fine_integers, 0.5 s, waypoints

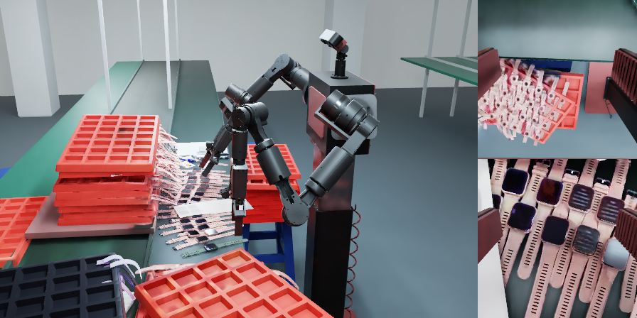R 472 -101 114, 54 4 -84, 10 -100 1, 86. L 381 473 146, 3 0 -100, 1 -100 0, 86. Camera 510 1776 855, -10 -93 -34, -99 10 0
47201,-10134,11358,-29938,-1477,-8856,8560,38070,47332,14645,31392,117,507,8560

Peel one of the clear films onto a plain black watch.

51520,2806,6134,-28751,-3681,-9815,8560,38006,47150,14563,31378,101,502,8560
